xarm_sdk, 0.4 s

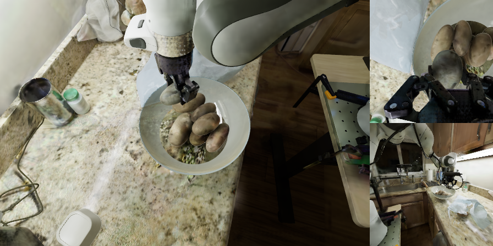R 660 41 137, 0 0 -100, -65 76 0, 54. Camera 615 361 585, 4 -46 -89, -100 -7 -1
arm.set_servo_cartesian([660.2, 41.2, 137.1, -179.8, 0.0, -139.8])
arm.set_gripper_position(527)

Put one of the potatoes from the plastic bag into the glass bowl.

arm.set_servo_cartesian([684.8, 74.5, 112.7, -179.8, -0.1, -142.6])
arm.set_gripper_position(145)
